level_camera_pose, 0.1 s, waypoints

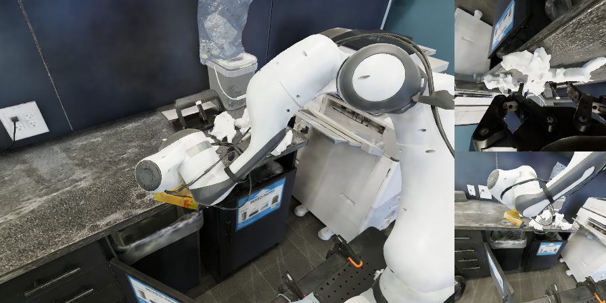R -95 614 697, 21 60 77, -96 0 27, 82. Camera 737, 0 62 78, 100 -1 0
R476654424521560577404500527082

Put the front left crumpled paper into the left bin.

R476655425521561577403500526082
